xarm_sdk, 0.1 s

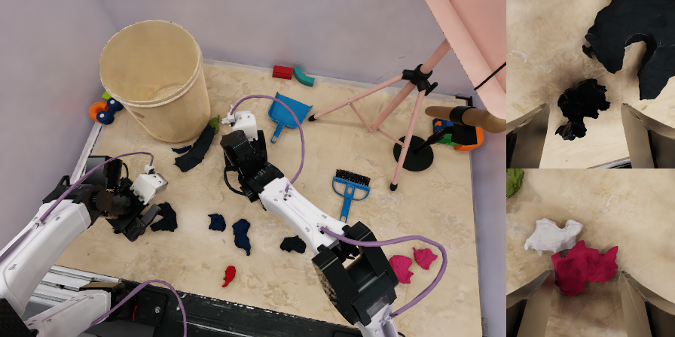R 439 92 26, 72 26 -64, 33 -94 -1, 62. L 194 344 23, 13 -9 -99, -51 -86 1, 69. Camera 147 10 755, 32 6 -94, 19 -98 0
right.set_servo_cartesian([439.0, 92.3, 26.4, -179.5, -50.3, 19.1])
right.set_gripper_position(586)
left.set_servo_cartesian([194.4, 343.9, 23.0, 179.2, -9.0, -30.3])
left.set_gripper_position(649)

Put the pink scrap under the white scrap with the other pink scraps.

right.set_servo_cartesian([437.3, 91.6, 4.5, -180.5, -49.0, 20.3])
right.set_gripper_position(510)
left.set_servo_cartesian([194.5, 343.9, 23.0, 179.2, -9.0, -30.3])
left.set_gripper_position(650)
